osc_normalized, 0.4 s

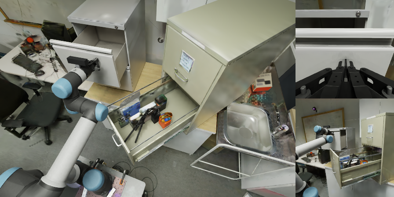R 526 149 589, 96 10 -26, 11 -99 1, 1. Camera 20 -354 1150, 53 20 -82, 35 -94 0

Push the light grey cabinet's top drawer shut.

[0.112, 0.010, 0.001, 0.000, 0.000, 0.000, 1.00]
